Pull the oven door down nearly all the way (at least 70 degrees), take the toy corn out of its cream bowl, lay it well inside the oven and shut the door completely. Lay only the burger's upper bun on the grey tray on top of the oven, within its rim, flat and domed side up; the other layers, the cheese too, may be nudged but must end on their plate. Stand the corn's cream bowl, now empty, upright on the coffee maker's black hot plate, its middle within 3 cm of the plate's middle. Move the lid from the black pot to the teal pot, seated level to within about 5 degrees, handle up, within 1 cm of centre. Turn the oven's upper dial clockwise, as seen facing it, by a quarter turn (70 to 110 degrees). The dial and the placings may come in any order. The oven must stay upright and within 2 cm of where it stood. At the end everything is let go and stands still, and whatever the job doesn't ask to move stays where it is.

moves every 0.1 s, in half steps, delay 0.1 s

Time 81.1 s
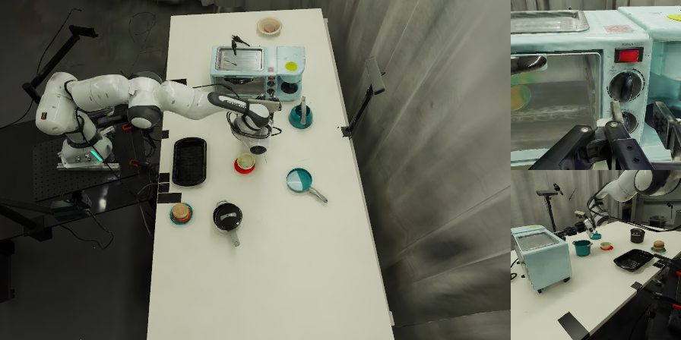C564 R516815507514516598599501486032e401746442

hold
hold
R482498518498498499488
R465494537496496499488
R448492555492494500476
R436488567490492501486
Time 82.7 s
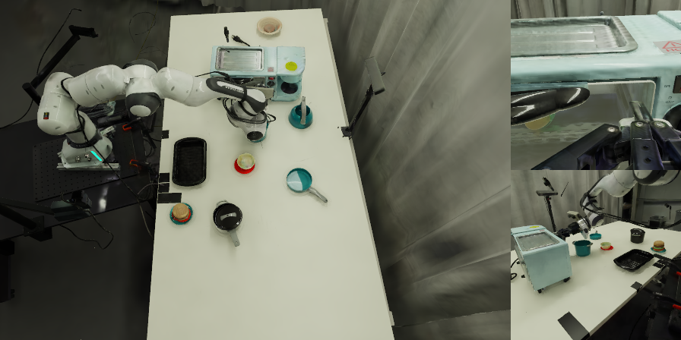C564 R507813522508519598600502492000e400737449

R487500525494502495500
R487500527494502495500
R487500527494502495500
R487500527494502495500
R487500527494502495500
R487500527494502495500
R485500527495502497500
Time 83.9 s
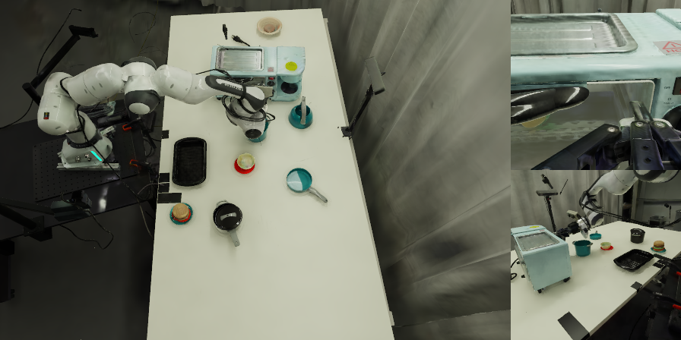C564 R507813522510521597599500490000e399735449

R485500527
R485500527
R485500527
R487500512
R488502495
R491502476
R494502458
R510506449500502500516
R523508443500504500516
R530510447500504500513
R525512459
R526516469501502502516
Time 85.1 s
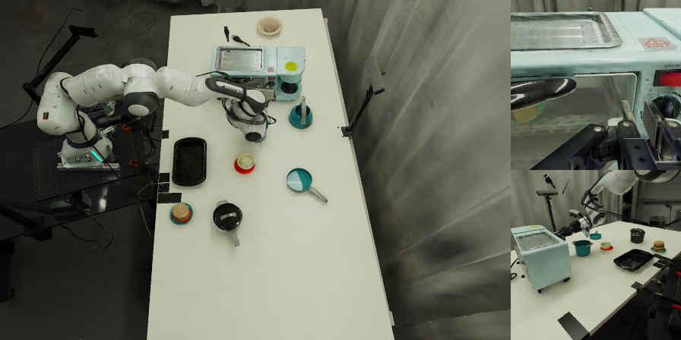C564 R510812517513521597599499487016e399736447

R526522476501502504516
R527524477501502504513
R528524475
R527522473501504504500
R529522473499504504500
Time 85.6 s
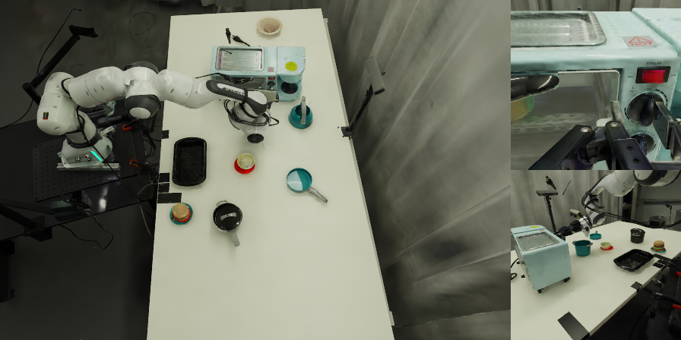C564 R514813516514521597599498486032e400739447

R529522473499504504500
R524520476499504504500
R518520478
R513520480
R511520480
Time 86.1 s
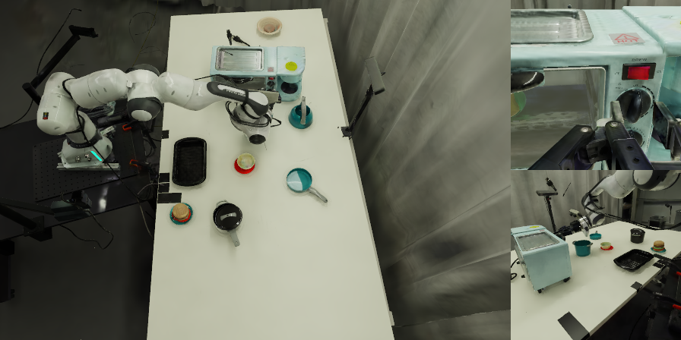C564 R516813515515521597599498485032e400742447

R509518481
R509518481
R507516481
R504512486
R502506493
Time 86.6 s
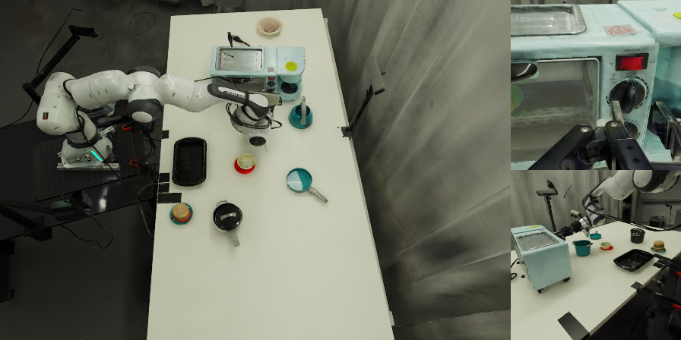C564 R517816512516522596599500483032e401744446

hold
R497496503
R495496504
R493496504
R492498502
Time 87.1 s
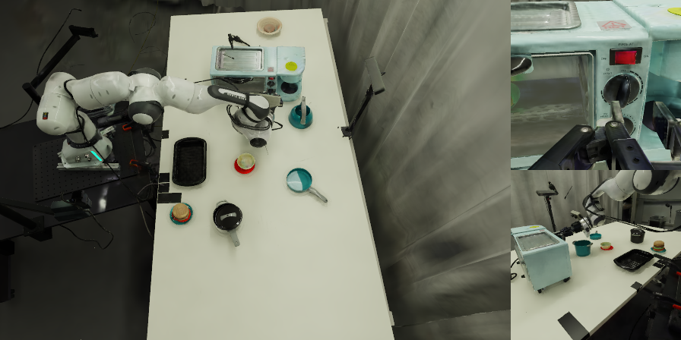C564 R518816512516522596599500483032e401745446

R494498502
R496500501
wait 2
R500502513
R501502523
R500504529
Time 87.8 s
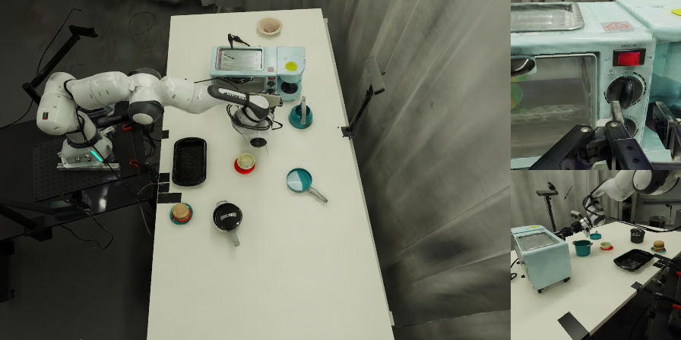C564 R517816513515521596599500484032e401745446

R503504524
R506504521
R511506517
R514506519
R516508520
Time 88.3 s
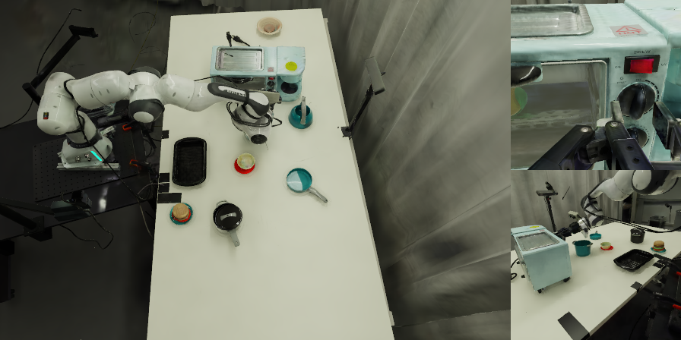C564 R516816517513521597599501486032e401746448

R517508522
R518508518
R518508511
R519506507500506500500
R518506503500506500500
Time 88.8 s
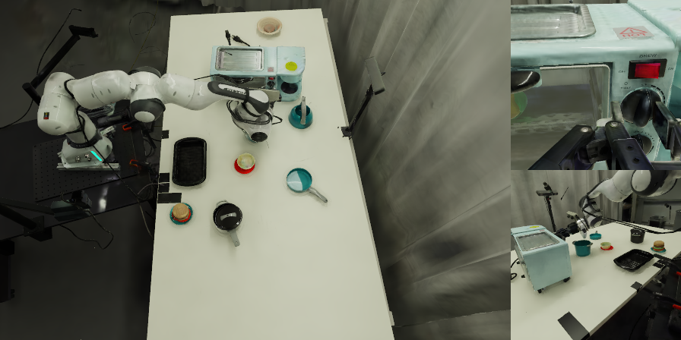C564 R516816520513522597599501487032e401747449

R518506503500506500500
R515506502499506498468
R513504502501504498468
R509502503502504499471
R507500502502502499481
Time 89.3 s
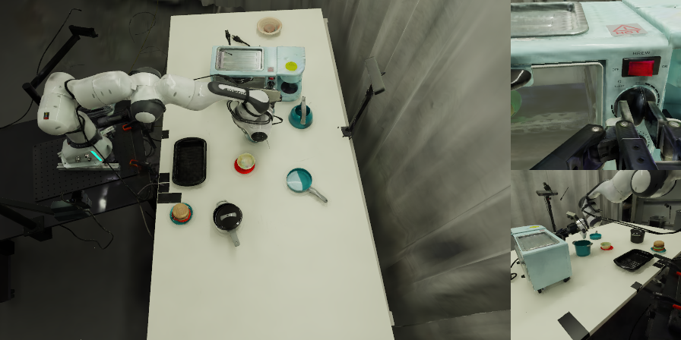C564 R518817520515522596599500484009e401748449

R499500502502500499491
R499500502502500499491
R499500502501500498491
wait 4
R499500502505506525491
R499500502511512551491
R499500502516520589492
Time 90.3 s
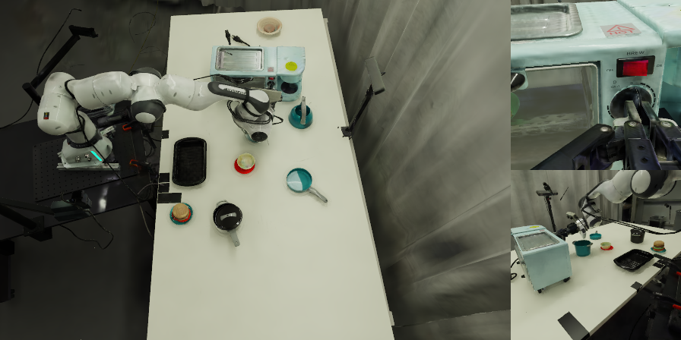C564 R518817520515522596598510482008e401748449

R499500502520526617493
R499500502524530637493
R499500502525532647493
R499500504526532651493
R499500504527534653492
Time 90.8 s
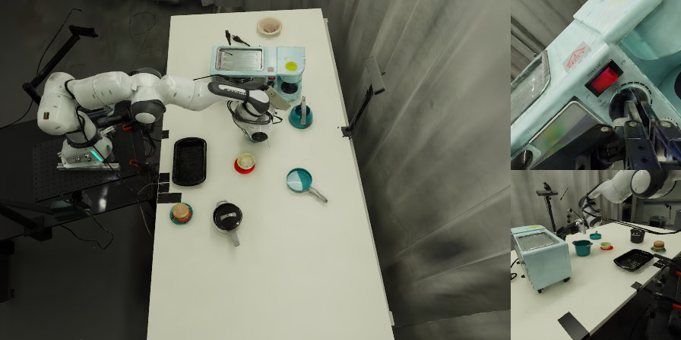C564 R518817519515522596557578473008e401748449

R499500504525530641492
R500500506522528629493
R498500507515518587493
R498500507510510549493
R498500507505504524493
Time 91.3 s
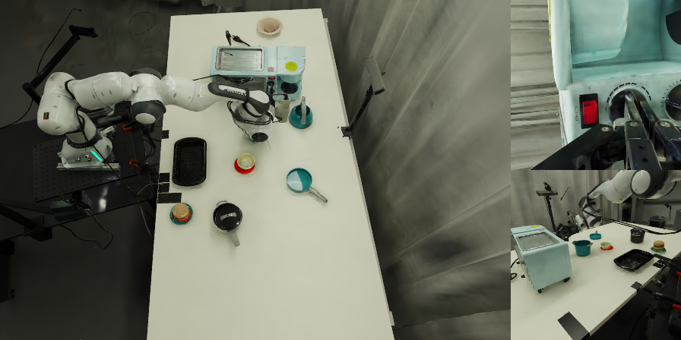C564 R518817519516522596489597480007e401749449

R498498507503502512493
R498498507504500505493
R498498507
R498498507
R498498507
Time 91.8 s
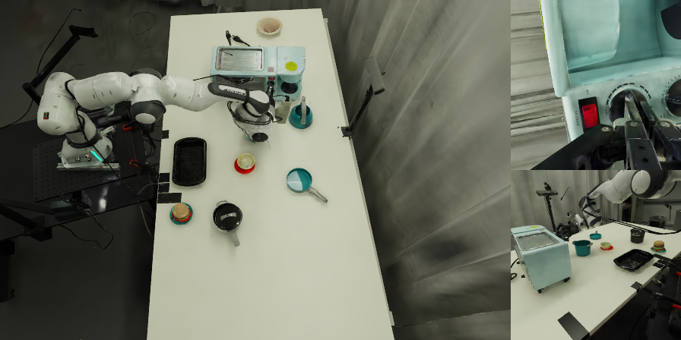C564 R518817519516522596485597481007e401749449

R498498507
R498498507
R498498507
R498498507
R498498507
R498498507502500501523
R498498507502500501523
R498498507502500501522
R501498502500500500513
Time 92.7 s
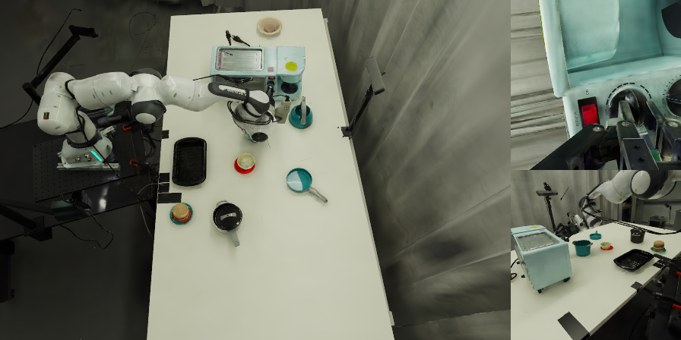C564 R518817520515521597484597481027e401749449

R502494499
R501492498
R501494498
R499496498
hold
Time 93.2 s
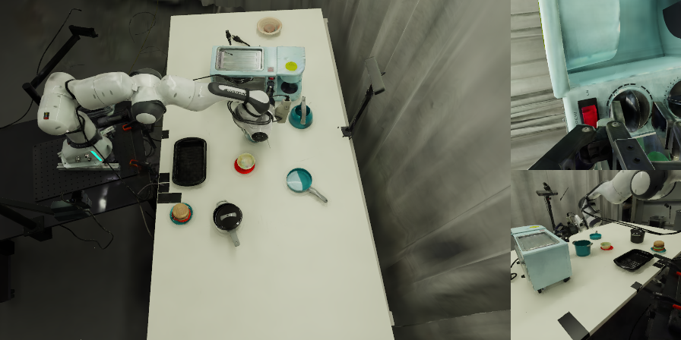C564 R518817520516521597485597481030e401749449

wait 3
R496494478
R492490459
R489478441
R483468430
R481434437
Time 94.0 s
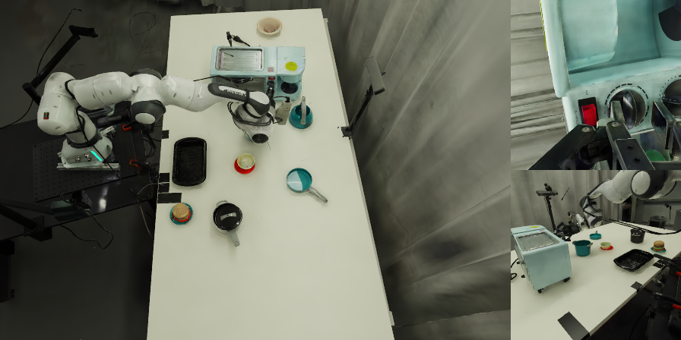C564 R519816515516522596485597480030e401747448

R480404447
R478418467495488456500
R476444482486478412500
R472480491479472381500
R471504494482476403500
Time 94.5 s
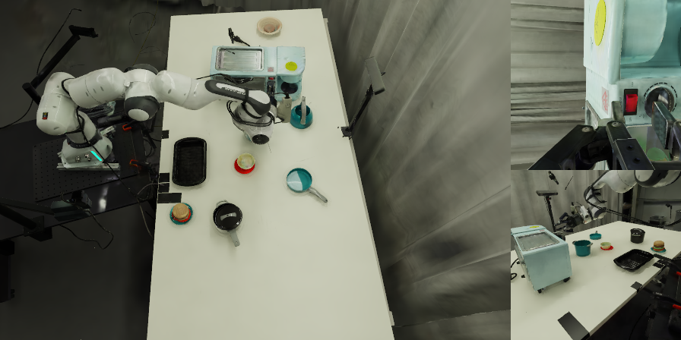C564 R520802509517520597517596477030e400738445

R474512495481474395500
R476510497479472379500
R480504496475470368500
R482502495481476395500
R482500495480476389500
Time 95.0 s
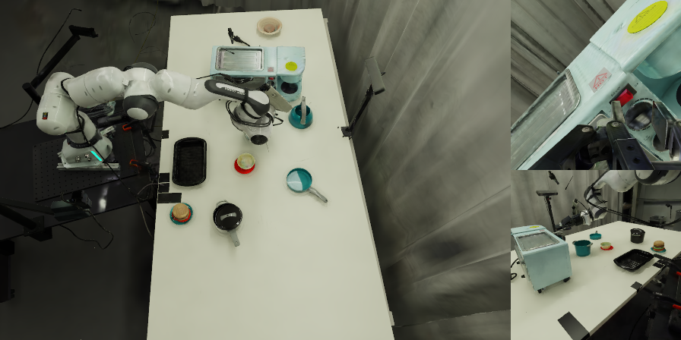C564 R518804509516520597578557475030e400737445

R484500494478472377500
R484502494475470366500
R486502496479478396500
R486504494480476391500
R486504496479474379500
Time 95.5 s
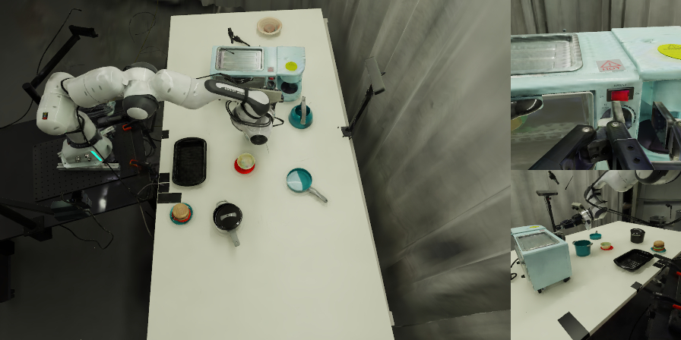C564 R518803509515520597598489487030e400736445

R488504495477472365500
R488504495482478397500
R485490486483486434500
R482476476482492466500
R482476476484496482500
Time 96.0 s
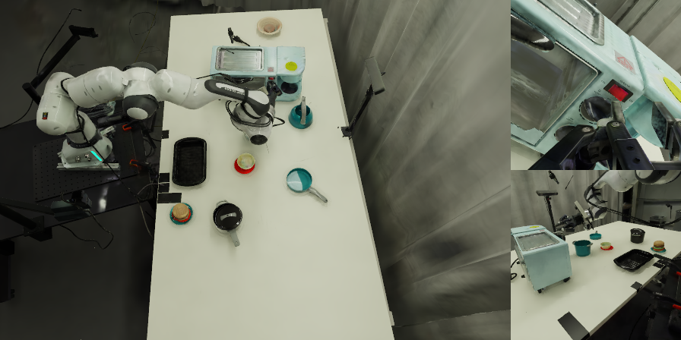C564 R518802509516521597577436501030e400735444

R480484481487496491500
R479496485490498495500
R478510490493498496500
R479516492493498498500
R481516491493498498500
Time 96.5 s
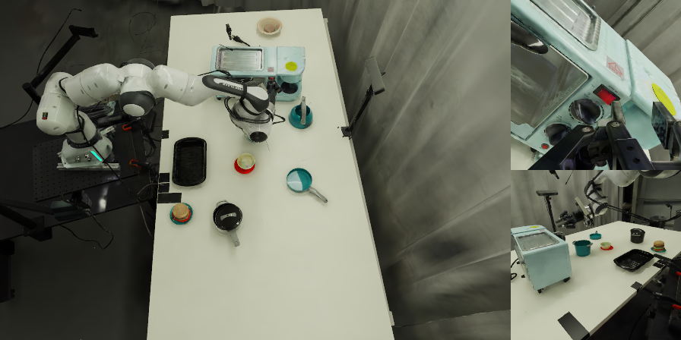C564 R517799507516523596574433504030e399731444

R486508494
R491500497
R494496500
R498496501
hold
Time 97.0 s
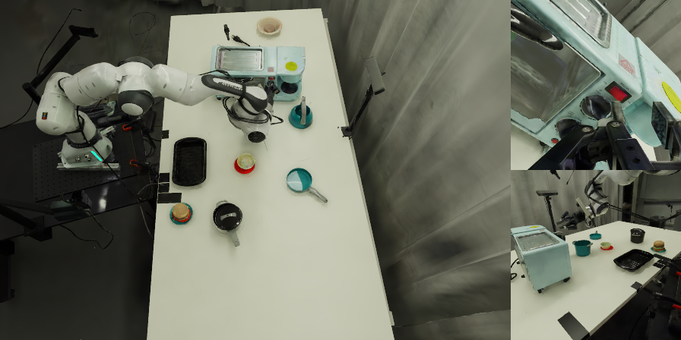C564 R515800506515526595574433506030e398729443

hold
hold
R502502499
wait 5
R501510489498500499500e501502498
R496530457485502498500e497486490
R485560408465504496500e487464479
R469584353446504493500e478436469
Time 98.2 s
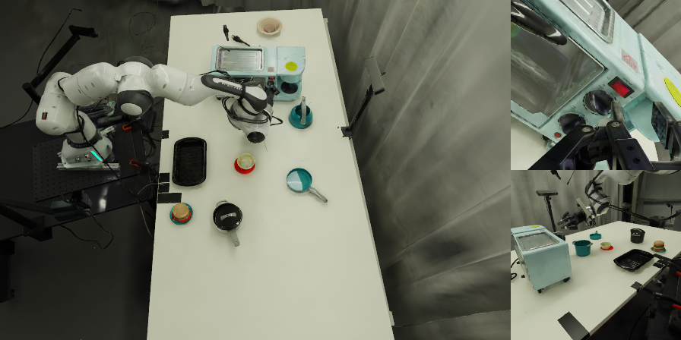C564 R515804502516532593573433510030e397726442

R443590302430502489500e463408459
R417584262419498487500e449384455
R389568237412492484500e434368455
R402534316438492489500e443392471
R386520319438488489500e436392475
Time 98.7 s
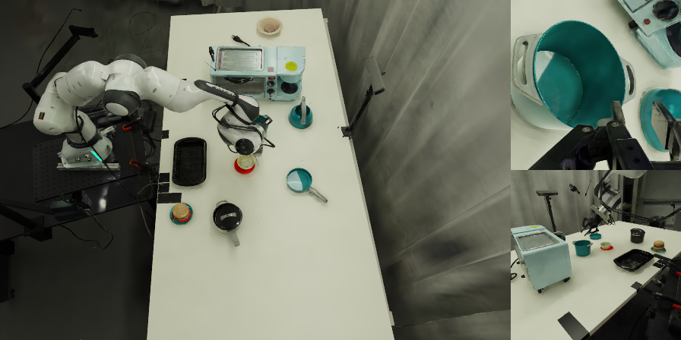C564 R506823458521571567568440543030e392715434

R376514316434482488500e430394481
R366512302428476488500e423394481
R366498315435474490500e422402482
R380486350448476493500e427416486
R408480402465482494500e442436494
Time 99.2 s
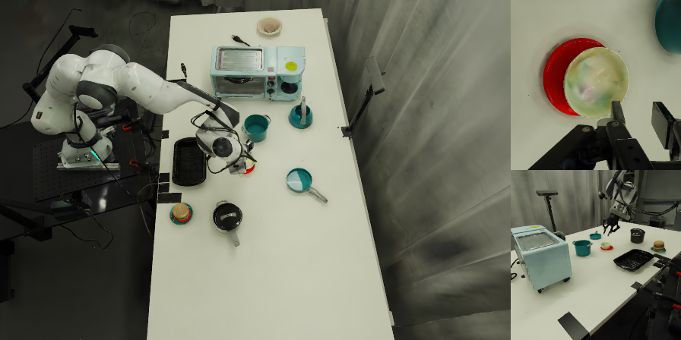C564 R487827423520591535556460572030e382701429

R440482451480488497500e461456501
R466488483489494499500
R482492495
R489494497
R493496498
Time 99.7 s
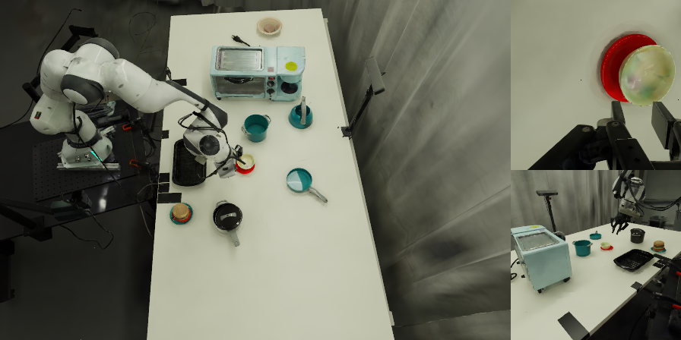C564 R480825417520594529552465578030e377695429

R496494499
R496494499
R498496499
R497498497
hold
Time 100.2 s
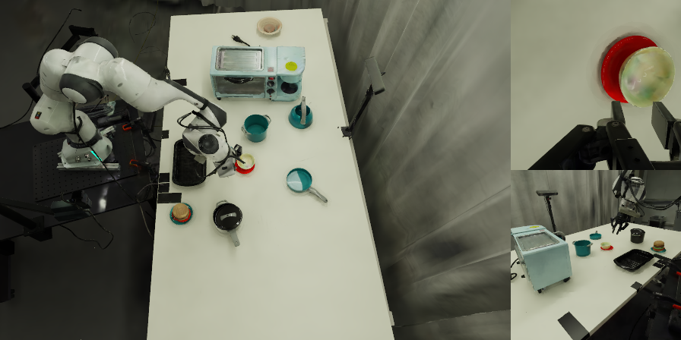C564 R480824417520594528552466578030e377694429

hold
hold
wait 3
R507522508
R511544516
R515568523
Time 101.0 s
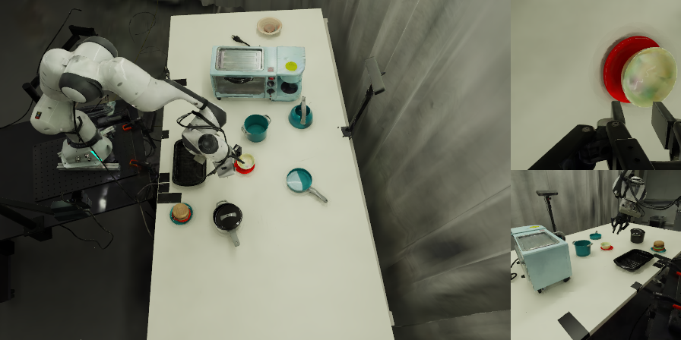C564 R479825417519594528552466579030e377695429

R520584525
R523580522504500501500
R527572521
R534558515506502498500
R537548512505502496500
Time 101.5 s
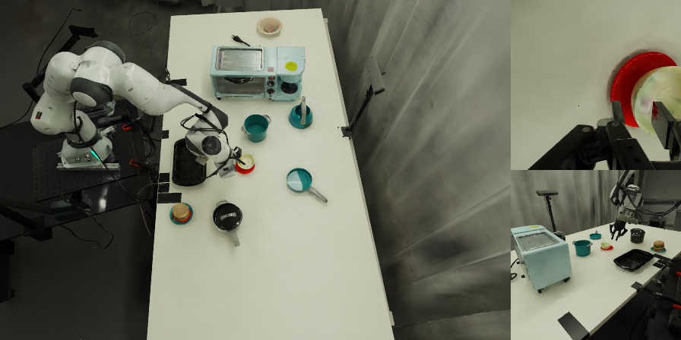C564 R479837421517595527551469580030e382699430

R535540513505504494500
R533536513505504494500
R531532514507504496500
R531530514507502496500
R531530512507502496500
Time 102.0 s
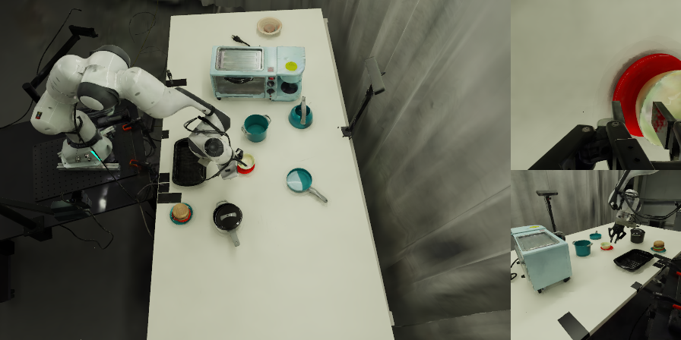C564 R480842422517595527551469580030e385703429

R531530512505502496500
R528526510505504496500
R528522509505504496500
R525516507505504496500
R525512507505504496500
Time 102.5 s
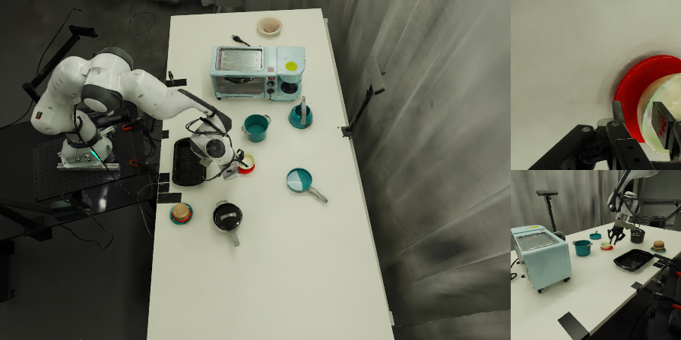C564 R481844423517595527551469580030e386705429

R525510507505504496500
R523512508505504496500
R521512506505504496500
R513510502
R508506500
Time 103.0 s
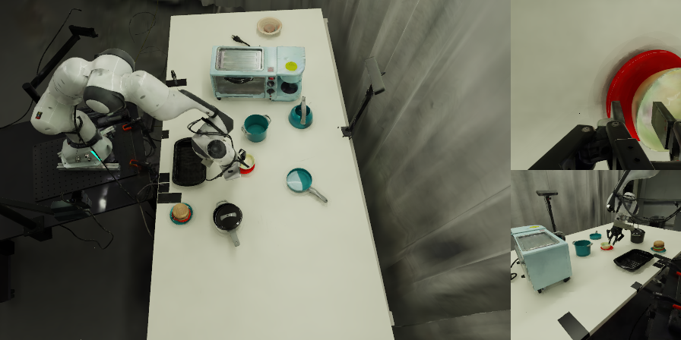C564 R483845424519594528552466578030e387707429

R503502497
hold
R498494499
R498494499
R496496499
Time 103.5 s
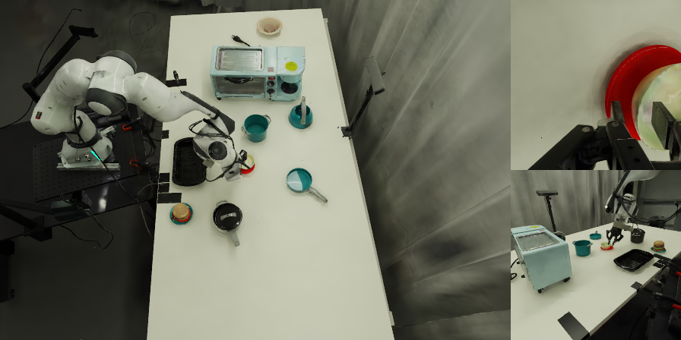C564 R484846424519594528552466578030e388708429

R496496501
R496496501
R496496501
R496496501
R496496501
R496496501500498500470
R496496501500498500470
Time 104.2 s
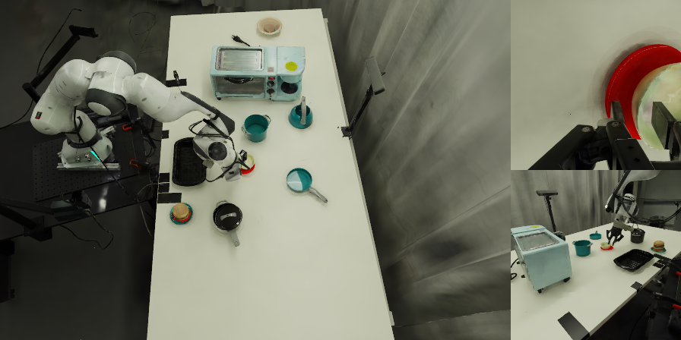C564 R484846424519594529552465578028e388708428

R496496501500500500472
R496496499500500500483
R494498500500500500492
R494500500
R494500502
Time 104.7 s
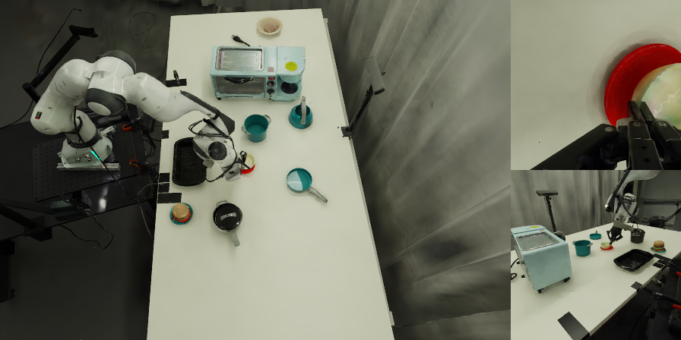C564 R484846424519594529552465578003e387708428

R496500501
hold
hold
hold
hold
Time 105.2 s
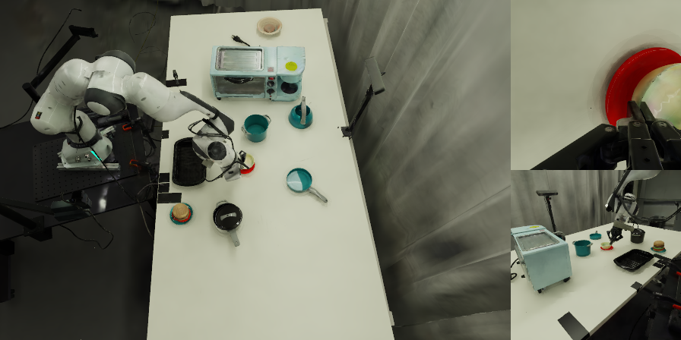C564 R484845424519594529552465578003e387706428

R502486499
R502472499
R500448500505500496497
R498428501511502495497
R495404504521502487497
R493388504529502485497
R488414503524500489497
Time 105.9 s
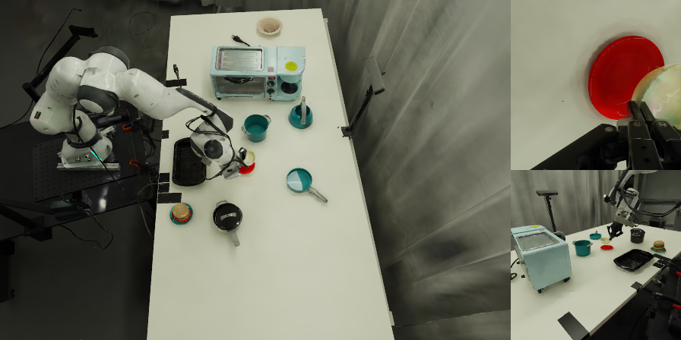C564 R486833424526590534550457575003e383702427

R486446502515498495497
R487480506508498500497
R491500513
R496506516
R499504511
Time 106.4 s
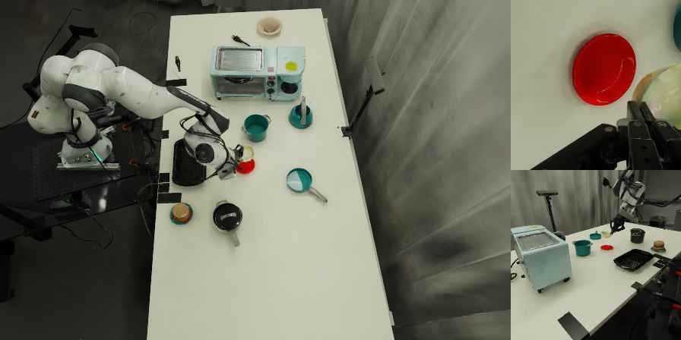C564 R484826423529587539549451572003e378697424

R502502506
hold
R504502499
R505502496
R505502496
